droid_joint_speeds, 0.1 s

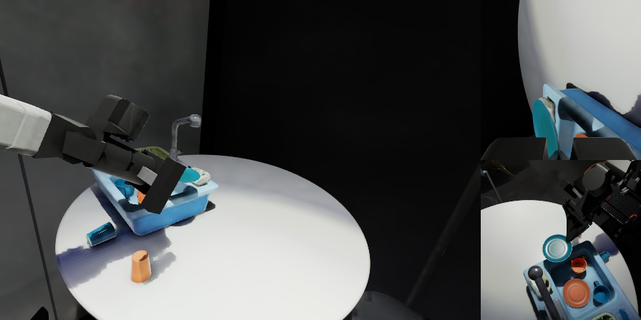R joints 0 106 79 -8 6 95, 544 26 173, 81 -11 -57, -56 9 -82, 1. Camera 193 -361 431, 82 44 -36, 52 -85 13

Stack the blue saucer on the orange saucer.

[0.21, 0.18, 0.33, -0.35, 0.05, 0.11, 1.00]
